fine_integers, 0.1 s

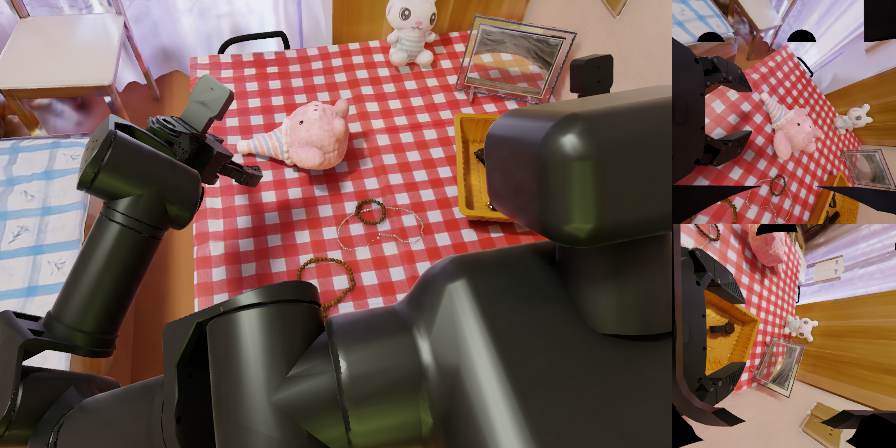R 484 -243 151, 82 10 -56, 14 -99 2, 108. L 505 271 122, 55 -30 -78, -70 -68 -23, 78. Camera -88 208 807, 53 -10 -84, -19 -98 1
48352,-24279,15100,-27290,-2063,-14419,10780,50480,27114,12233,26490,-12450,10244,7762

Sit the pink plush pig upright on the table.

48352,-24279,15100,-27290,-2063,-14419,10780,53918,26011,11613,25396,-16102,8840,7239
